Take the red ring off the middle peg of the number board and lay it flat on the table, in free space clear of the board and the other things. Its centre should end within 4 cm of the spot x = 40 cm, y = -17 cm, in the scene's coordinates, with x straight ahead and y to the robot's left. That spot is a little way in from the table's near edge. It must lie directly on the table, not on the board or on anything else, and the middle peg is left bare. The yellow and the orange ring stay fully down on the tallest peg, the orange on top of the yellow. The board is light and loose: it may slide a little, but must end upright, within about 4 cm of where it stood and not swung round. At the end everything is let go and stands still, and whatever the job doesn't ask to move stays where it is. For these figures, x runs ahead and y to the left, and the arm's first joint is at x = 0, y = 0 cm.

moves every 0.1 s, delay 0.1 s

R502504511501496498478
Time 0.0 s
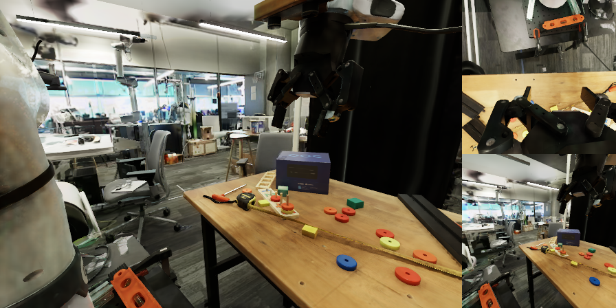C512 R526514336470595492449491585084e440414295

R503508521502491496478
R506517540504487494482
R508523554504486493491
R509530565504485494500
R510533571505485494500
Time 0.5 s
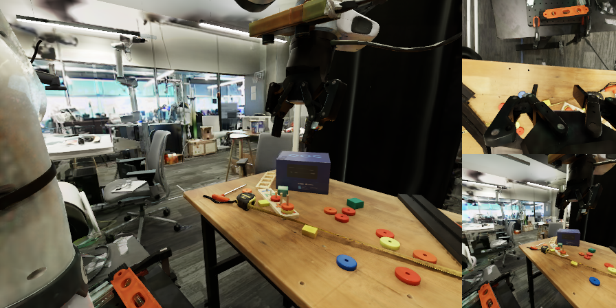C512 R527518347477597491439492579062e442414298

R512536573505485494500
R514536573505485494500
R516536573505485495500
R517537574505485495500
R518539573505485495500
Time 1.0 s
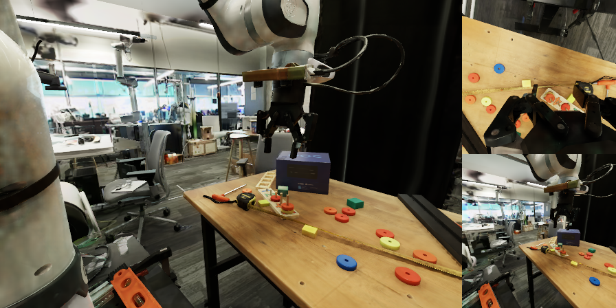C512 R529532373487599493424495565062e452415309

R518542573504485495500
R517542567504485495500
R517542562504485494500
R517538551504485494500
R516533543504484493500
